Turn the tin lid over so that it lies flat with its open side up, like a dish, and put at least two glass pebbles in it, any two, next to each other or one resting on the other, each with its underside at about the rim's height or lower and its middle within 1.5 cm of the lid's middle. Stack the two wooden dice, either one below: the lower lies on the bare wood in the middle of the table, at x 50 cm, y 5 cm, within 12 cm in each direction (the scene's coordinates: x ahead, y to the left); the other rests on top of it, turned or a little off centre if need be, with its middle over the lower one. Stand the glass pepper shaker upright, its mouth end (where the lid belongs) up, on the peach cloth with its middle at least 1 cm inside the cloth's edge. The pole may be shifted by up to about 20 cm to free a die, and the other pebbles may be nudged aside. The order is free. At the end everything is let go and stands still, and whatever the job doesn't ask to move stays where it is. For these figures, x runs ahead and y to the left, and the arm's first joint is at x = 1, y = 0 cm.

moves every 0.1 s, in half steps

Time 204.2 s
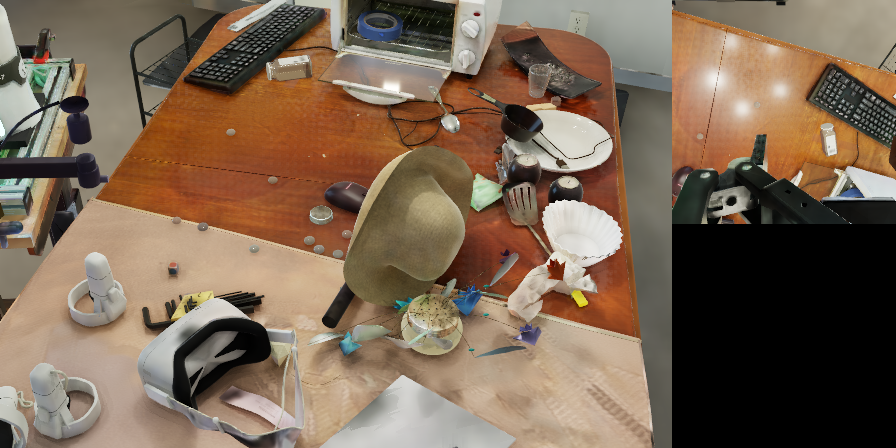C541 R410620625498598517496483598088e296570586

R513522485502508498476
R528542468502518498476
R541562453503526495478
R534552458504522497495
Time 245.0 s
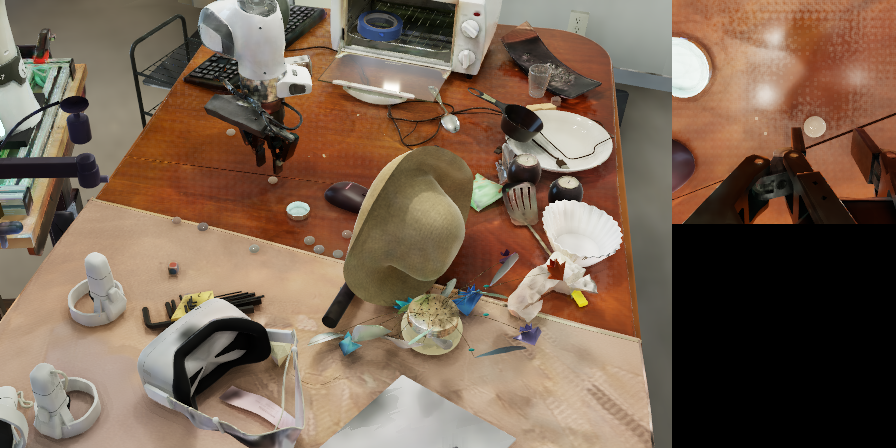C541 R467746580501600499420501560041e401595621

R507534493
R507536493
R507536493
R507534493
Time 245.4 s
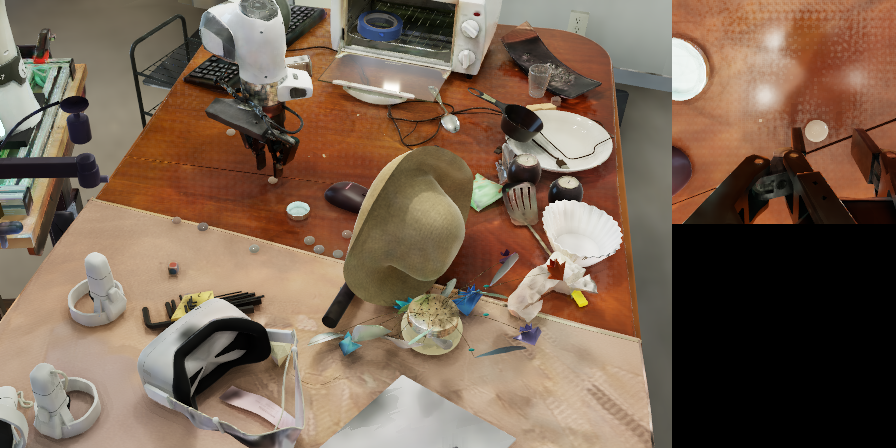C541 R468748580500600499420501560041e403596621

R507530493
R507524493
R507522494
R507520494
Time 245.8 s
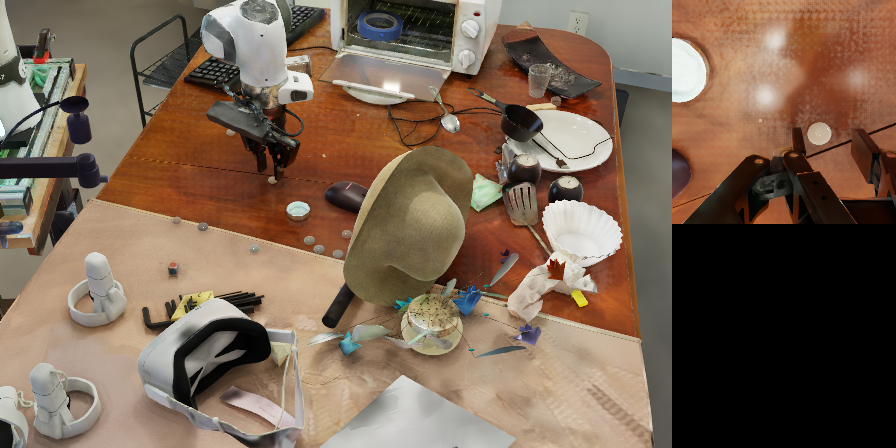C541 R468749580501600499420501559041e403597621

R505518495
R503514495
R501508496
hold
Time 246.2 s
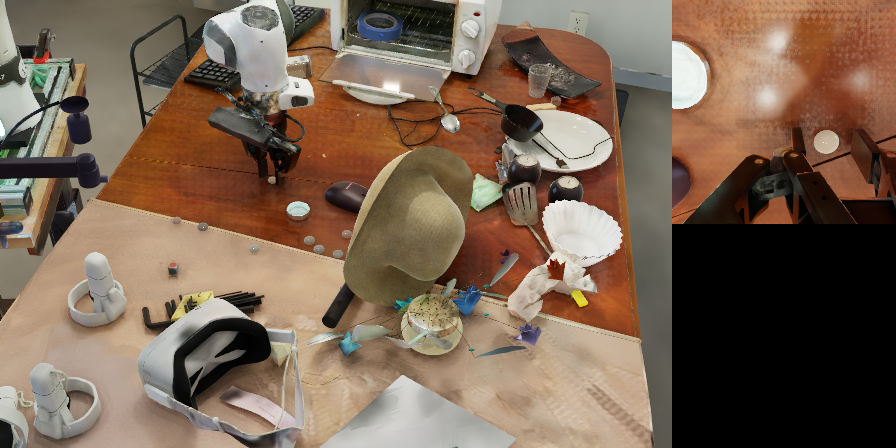C541 R468752579501600498420502559041e405600622

hold
R500494502
R498494502
R498494502
R498494502
R498494502
R498494502
R498494502
R498494502
R496494503502500500472
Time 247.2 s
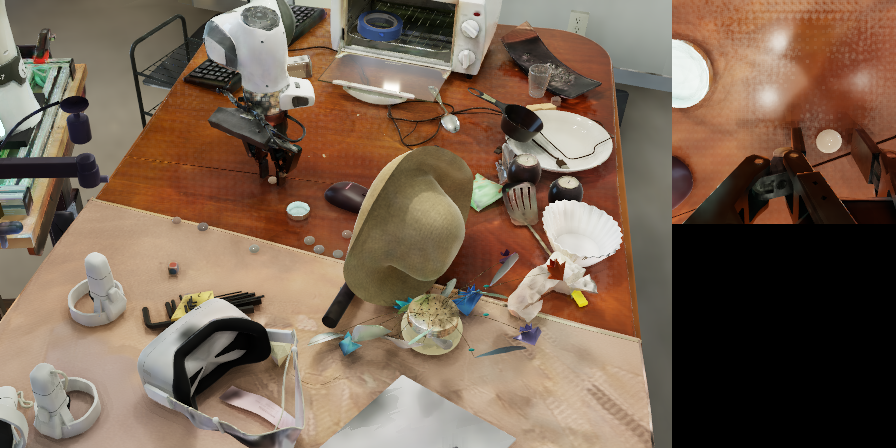C541 R469752579501600498420502559040e405600622

R496496503502500502472
R496496501502500502474
R494498499500500502491
R490502500
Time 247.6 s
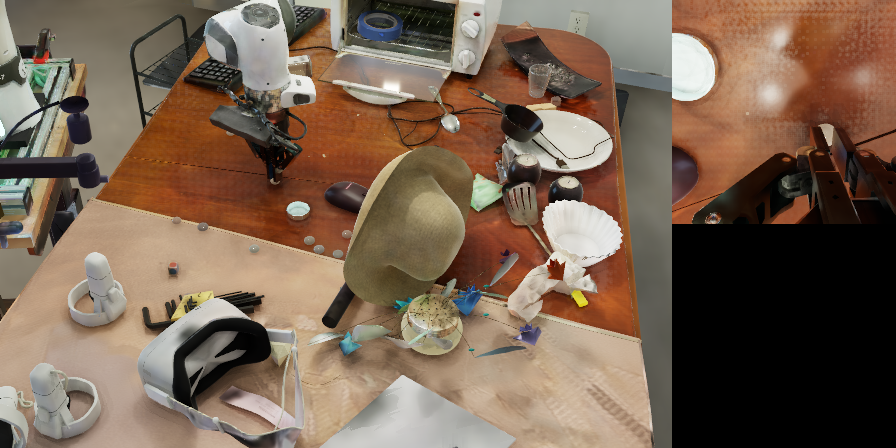C541 R470750579502600499420503559013e404599622

R488506500
R490504500
R494502501
R494502501
R496502501
R496502501
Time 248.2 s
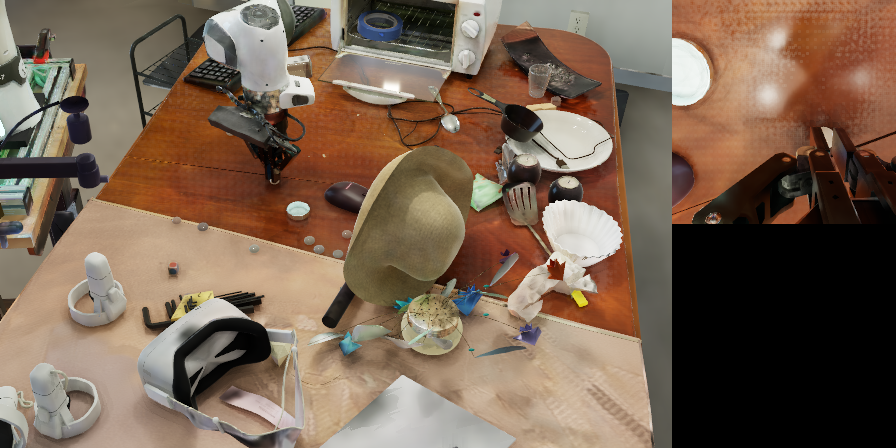C541 R469751579502600499420502560013e404599622

R496502501
R496502499
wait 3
R498502498500500500519
R500502498500500500519
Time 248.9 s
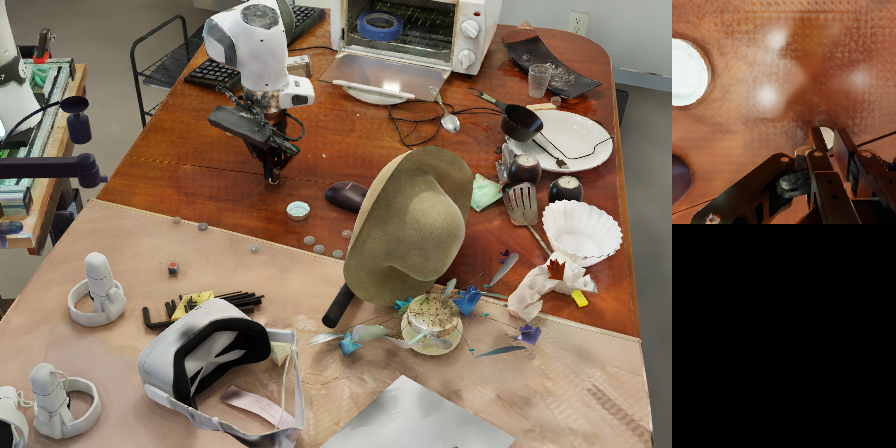C541 R468751579501600499420501559021e404599622

R500502498500500500517
R504500499
R510498500
R510498500
R510498500
R510498500
R510498500
R510498500
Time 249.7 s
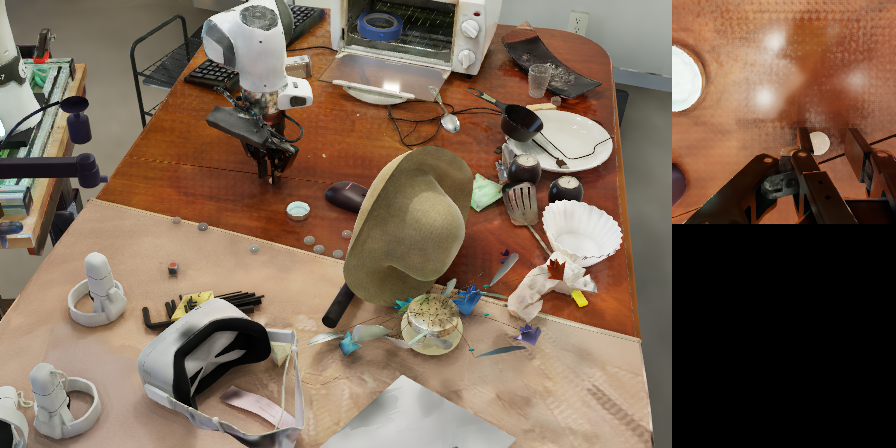C541 R467751579500600499419501559032e404599622

R510498500
R506502499
R504506499
R502510498
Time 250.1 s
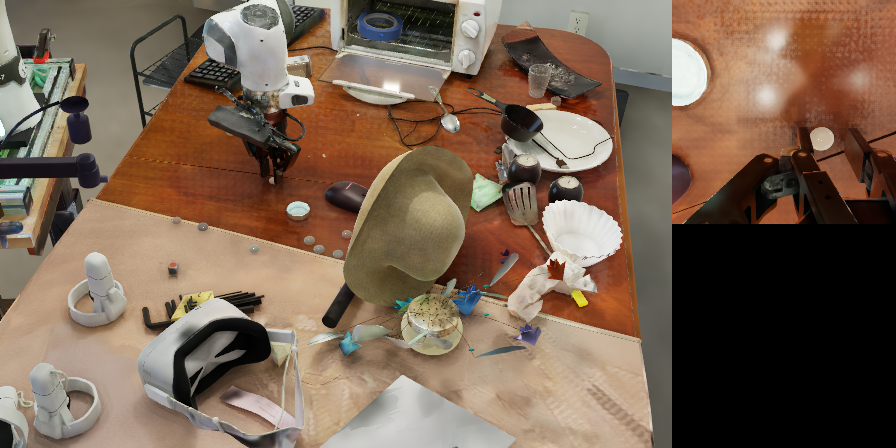C541 R468751579501600499419501559032e404599622

R500512498
R500512498
R501510496
R501510494
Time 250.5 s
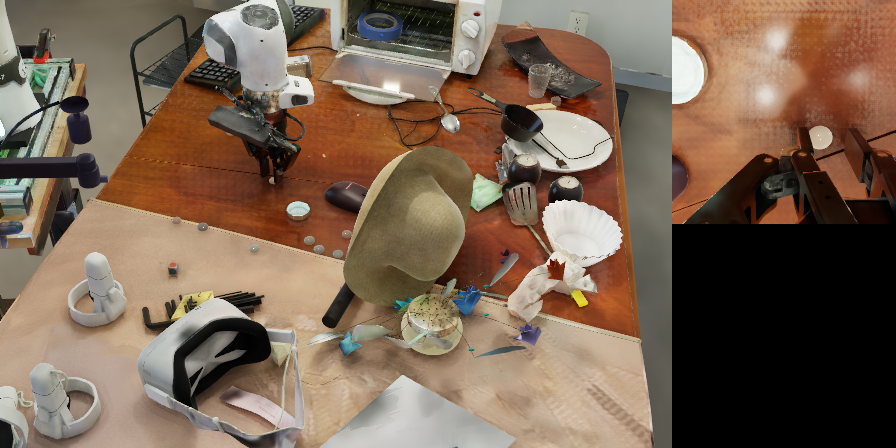C541 R468751580501600499419501559032e404600622

R501510494
R501510494
R501508496
R504506499
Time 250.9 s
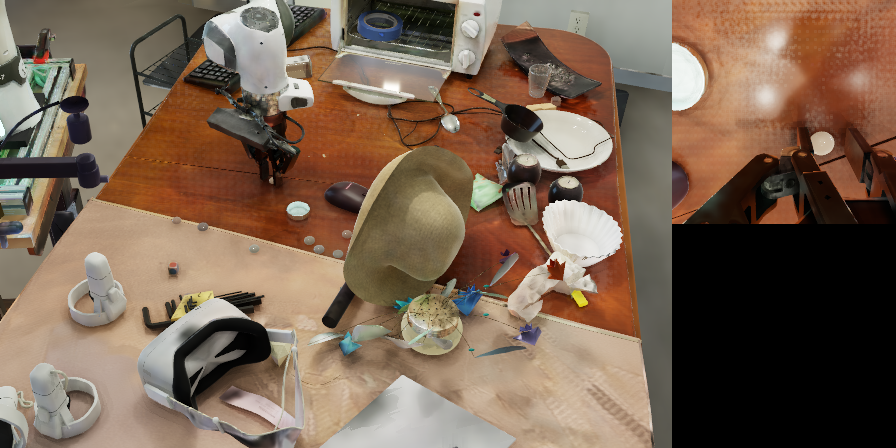C541 R468752579501600499419501559032e405600621

R502504502
hold
hold
hold
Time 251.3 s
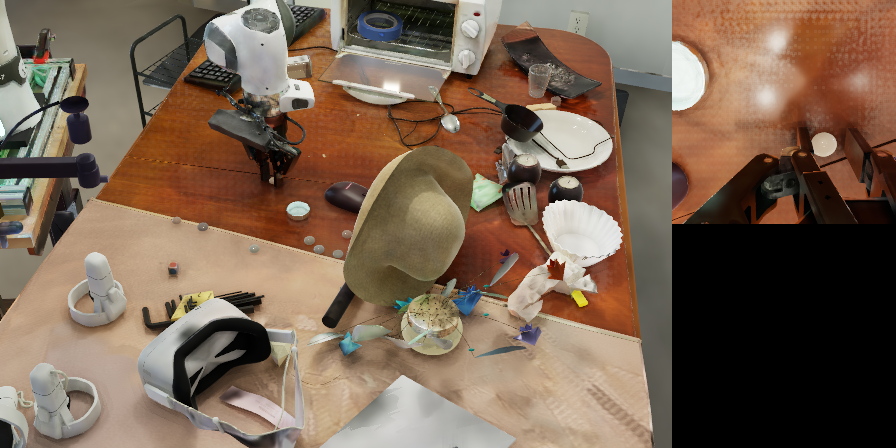C541 R468753579501600499419501559032e405601621

hold
hold
R500498500500500500480
R500498500500500500480
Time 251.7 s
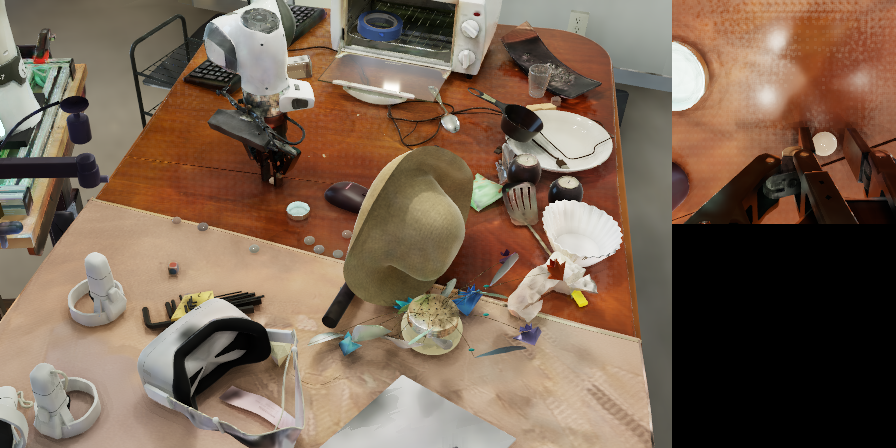C541 R469752579501600499420501559024e405601621

R500498500500500500482
R498500500500500500494
R498500500500500500494
R496500499500500500494
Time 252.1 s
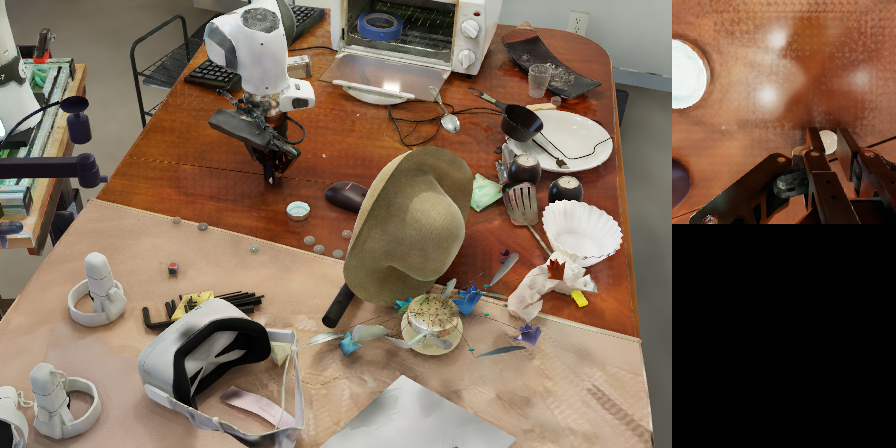C541 R469752579501600499420502559018e405601621

hold
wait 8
R496488501
R496476501
R499456496500512502490
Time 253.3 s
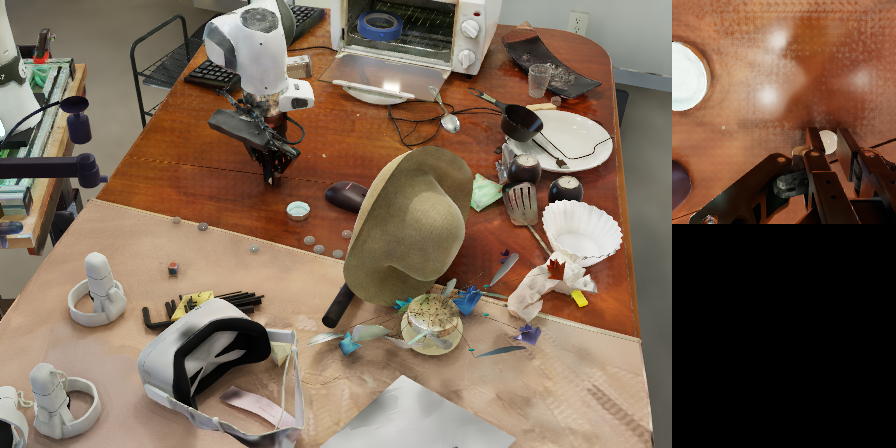C541 R469752579502600499420502560018e405600622

R502438491500522500490
R510432482502538502490
R513434475504546501490
R514448469507552503490
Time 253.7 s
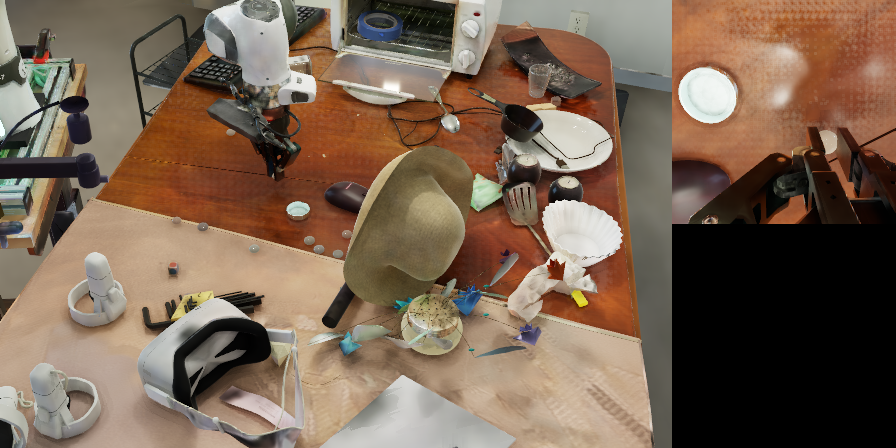C541 R471745574503600497431505573018e403598623

R514464460507554503490
R518476459507554505490
R526482458505554503490
R534486456505554503490
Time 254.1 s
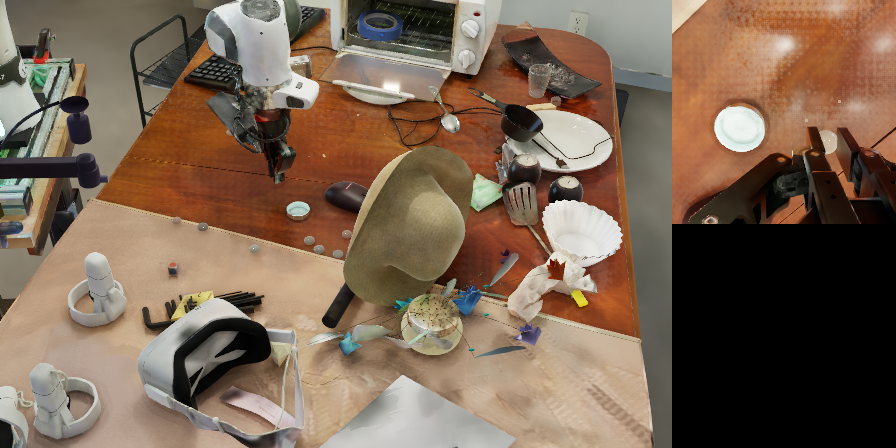C541 R472742569503600498450503587018e403598622

R537492452505554503490e523518471
R540498445503554504490e528526470
R539502441503552505490
R533502452501538506490
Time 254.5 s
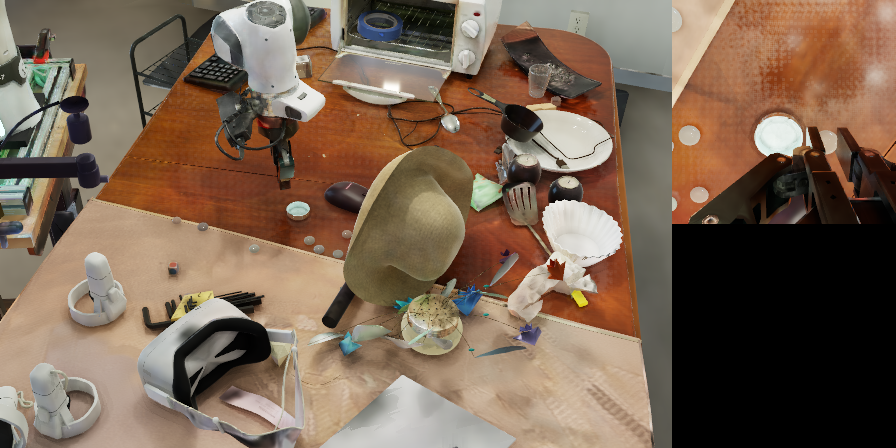C541 R476741561504600499478502598018e406600618

R530512459501528506490
R526518468499522506490
R523522475499518506490
R522522479501516506490
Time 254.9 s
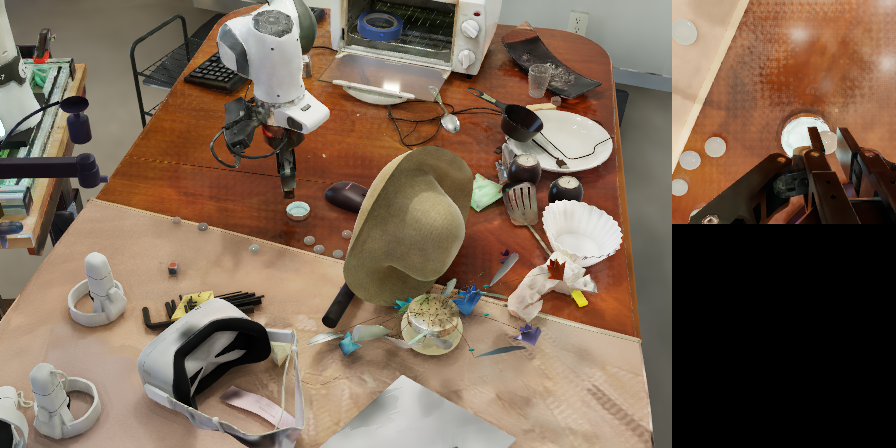C541 R478743556503600498489502599018e408603616

R521518483501514504490
R518518488503510504490
R517518492503506504490
R518520496505504503490
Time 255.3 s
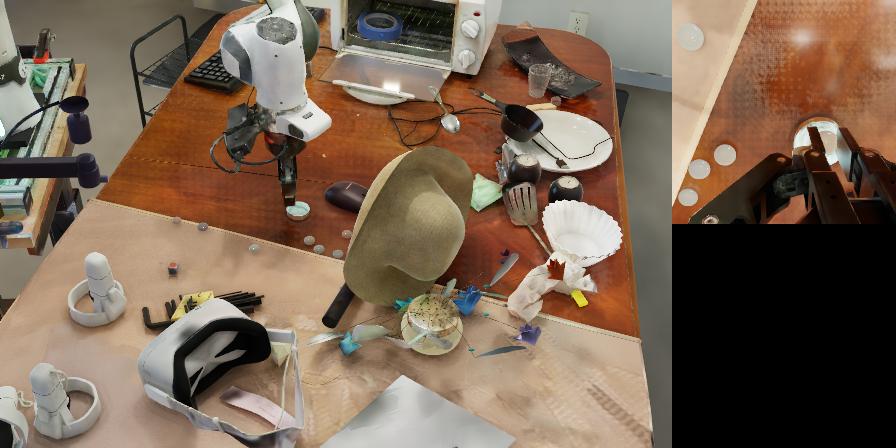C541 R478745554502600497492503600018e410606616

R518520500505504503490
R516516501504504501490
R516510501504504501490
R517506503504506501490
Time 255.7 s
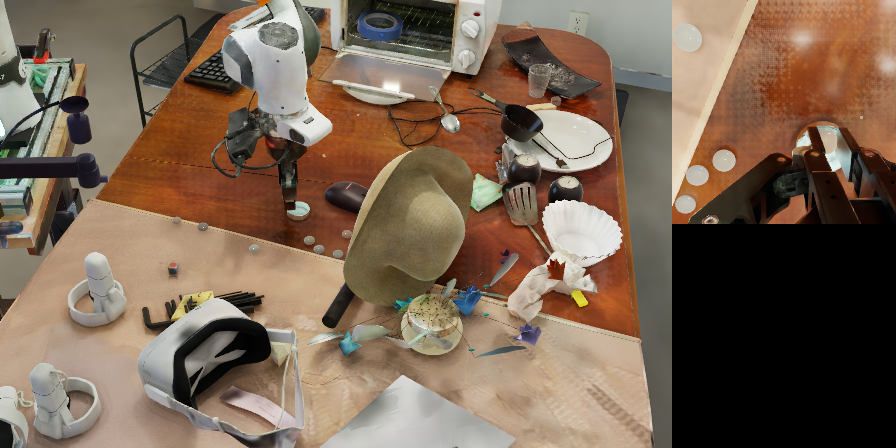C541 R478747554501600497492503600018e411607615

R517504503504506501490
R517502503504504501490
R517504503504504501490
R515504501
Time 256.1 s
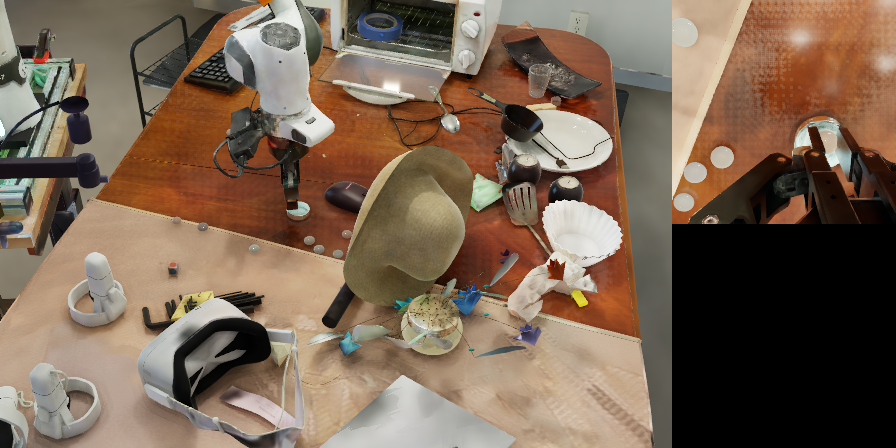C541 R480747554501600499493502600018e411607615

R510504498
R504502497
hold
hold
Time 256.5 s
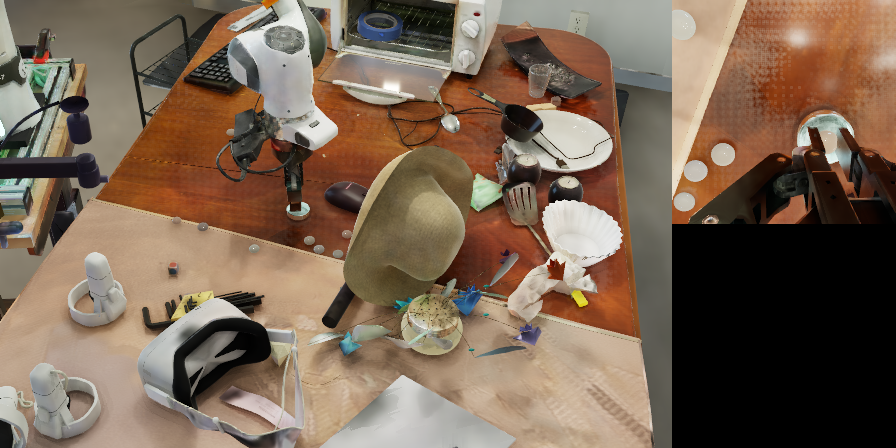C541 R481748554501600500494500600018e412608614

R496498503
R496498501
R496496501
R496496501
R498496500
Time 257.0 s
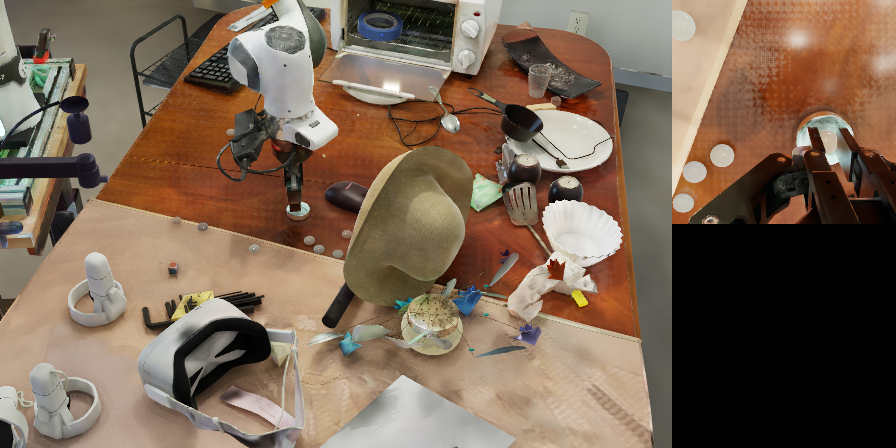C541 R481748554501600499494501600018e412609614

R498496500
R498496502
R498496502500500500514
R498496502500500500514
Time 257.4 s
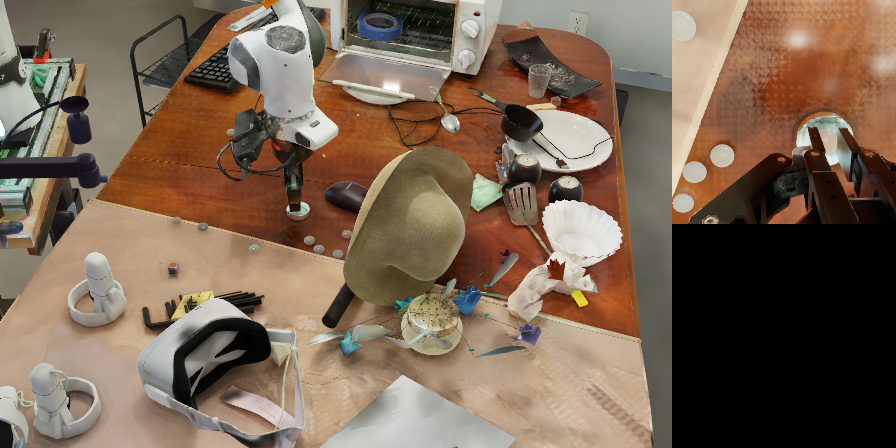C541 R481748554501600499494501600023e412609614

R498496502500500500514
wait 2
R498496498
R498496498
R498496498
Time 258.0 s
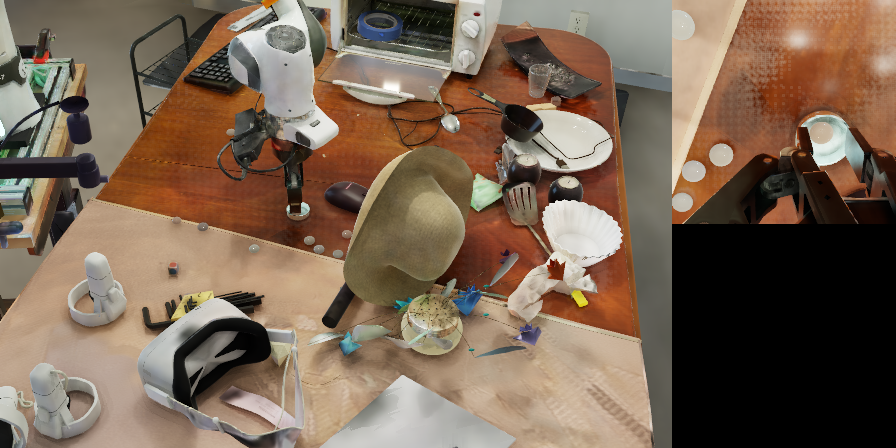C541 R481748554501600499494501600032e412609614

hold
hold
hold
R498480498500506500500
R497462496500510500500
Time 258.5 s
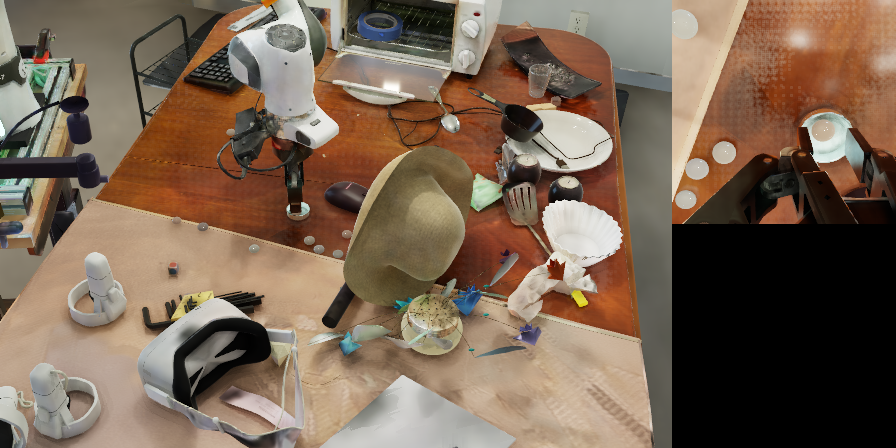C541 R481747553501600499495501600032e411608614

R504448479500524500500
R509440463502536500500
R515452444504544499500
R520470430504548499500
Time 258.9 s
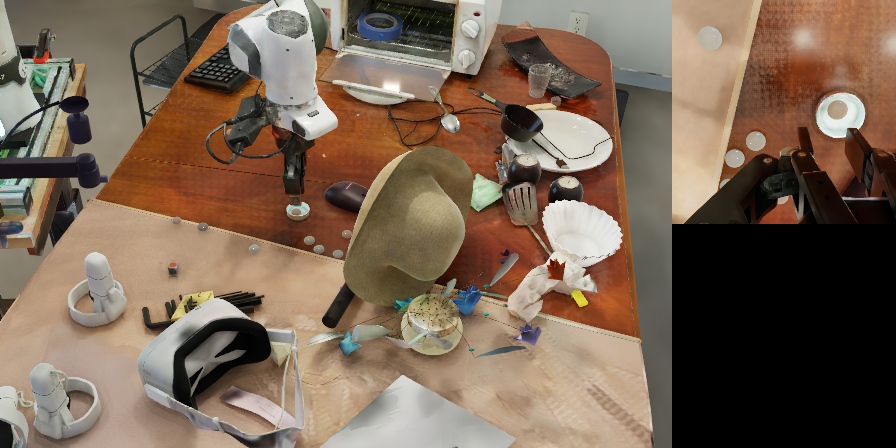C541 R482738548501600498513502599032e410605614

R529494423502550500500
R538512417502550500500
R534522436500536500500e530544455
R530546449498526500500
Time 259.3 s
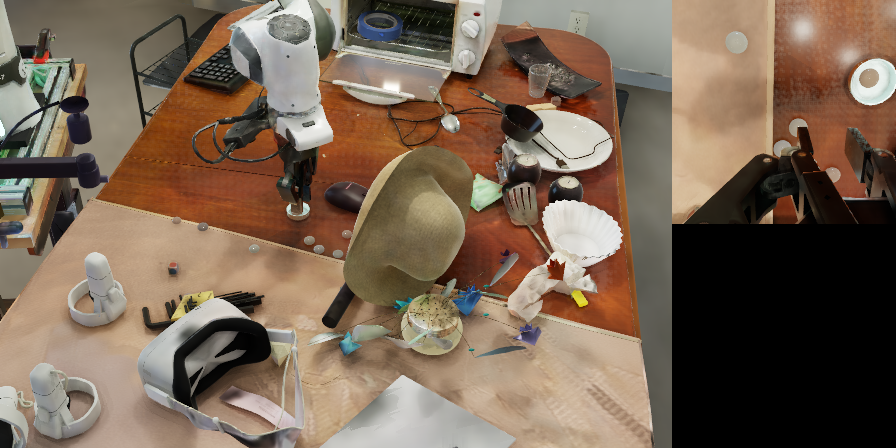C541 R484736538502600500536499593032e412606608

R525564464498520500500
R526572476498516502500
R525564481498512500500
R523560485498506498500
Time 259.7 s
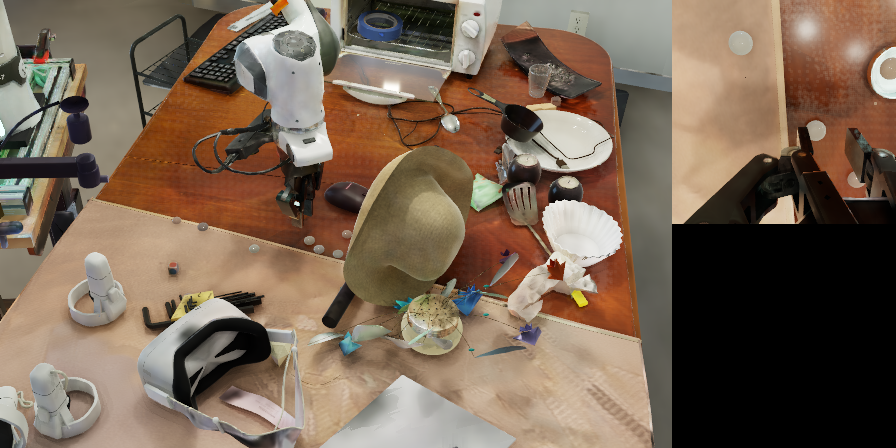C541 R485741535500600499544501590032e415611606

R522554489
R523550491
R525546491
R525544491
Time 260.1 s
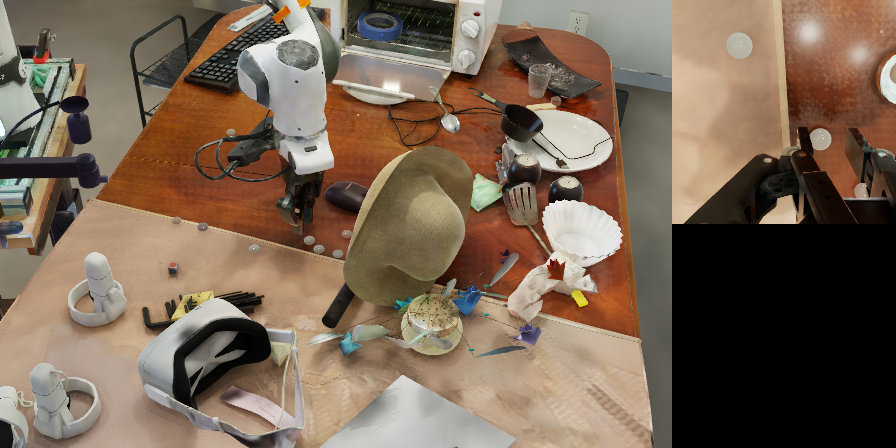C541 R485745535498600499544502590032e416614605

R525546491501502494500
R525544491501502494500
R525542491499502494500
R524542489499502494500
